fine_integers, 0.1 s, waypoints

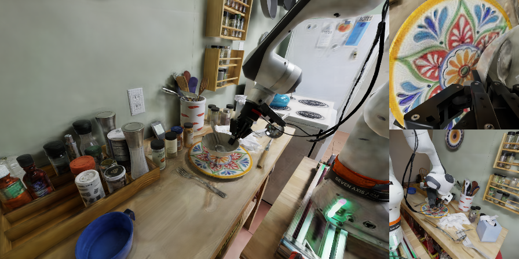R 353 78 86, 14 50 -85, 23 82 52, 7. Camera 88 566 408, 63 -63 -46, -69 -72 4
35348,7846,8613,3983,29330,8254,694

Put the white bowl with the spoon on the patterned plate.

36778,4849,7997,3605,29321,8429,0
